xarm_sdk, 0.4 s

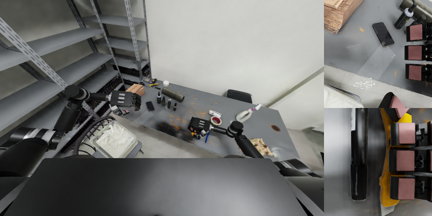R 465 -317 11, -47 76 -46, 86 25 -45, 10, tips -20 94 158, -30 99 129, -34 118 105, -33 137 81. L 548 237 271, -59 -42 -69, -72 66 21, 52, tips -23 -98 157, -27 -151 165, -32 -172 141, -32 -191 113. Base. Camera 113 -3 867, 61 -1 -79, 0 -100 1
right.set_servo_cartesian([464.8, -317.1, 11.1, -135.5, -49.8, 69.5])
right.set_gripper_position(74)
right.move_thumb(-19.7, 94.1, 157.7)
right.move_index(-30.4, 98.9, 129.4)
right.move_middle(-33.9, 118.1, 105.5)
right.move_ring(-32.9, 137.2, 81.2)
left.set_servo_cartesian([548.0, 236.8, 271.5, 163.5, -43.8, -121.1])
left.set_gripper_position(362)
left.move_thumb(-23.2, -98.4, 157.0)
left.move_index(-26.7, -151.3, 165.3)
left.move_middle(-32.1, -172.3, 140.6)
left.move_ring(-32.0, -190.6, 113.1)
base.move(0.0, 0.0, 0.0)

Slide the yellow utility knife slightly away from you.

right.set_servo_cartesian([471.8, -304.6, 8.5, -134.9, -49.3, 69.0])
right.set_gripper_position(70)
right.move_thumb(-20.2, 93.9, 157.9)
right.move_index(-30.3, 97.5, 128.2)
right.move_middle(-33.8, 115.7, 103.4)
right.move_ring(-33.1, 137.5, 81.4)
left.set_servo_cartesian([548.0, 236.5, 271.5, 163.5, -43.8, -121.1])
left.set_gripper_position(359)
left.move_thumb(-22.8, -98.6, 156.7)
left.move_index(-27.1, -150.8, 164.9)
left.move_middle(-32.1, -172.2, 140.6)
left.move_ring(-32.3, -190.1, 112.8)
base.move(0.0, 0.0, -0.1)
